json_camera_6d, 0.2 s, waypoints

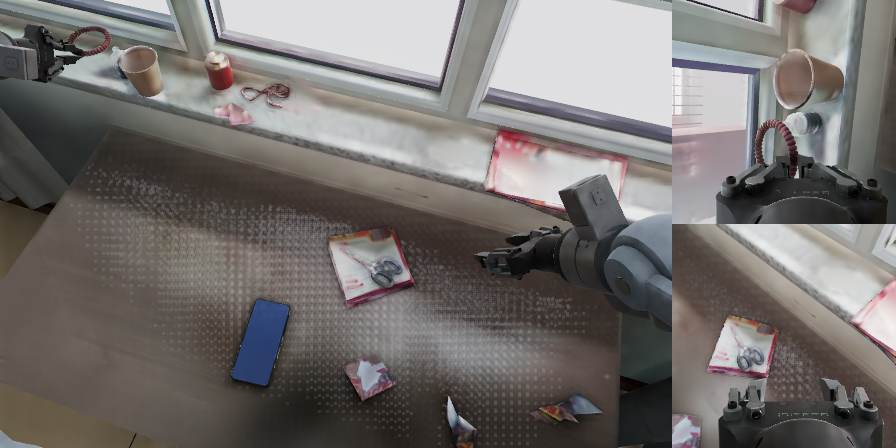R 241 39 732, -24 1 97, 89 -40 22, 59. L -490 -325 909, 17 -34 92, -15 92 37, 10. Camera 916, 0 -49 -87
{"right": {"position": [0.241, 0.039, 0.732], "rotation": [-0.392, -0.915, -0.090, 0.888, -0.402, 0.224], "gripper": 0.059}, "left": {"position": [-0.490, -0.325, 0.909], "rotation": [0.974, 0.200, -0.109, -0.147, 0.918, 0.367], "gripper": 0.010}}

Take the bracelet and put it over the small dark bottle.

{"right": {"position": [0.242, 0.039, 0.732], "rotation": [-0.393, -0.915, -0.089, 0.888, -0.403, 0.224], "gripper": 0.060}, "left": {"position": [-0.481, -0.337, 0.925], "rotation": [0.974, 0.199, -0.109, -0.147, 0.918, 0.368], "gripper": 0.000}}
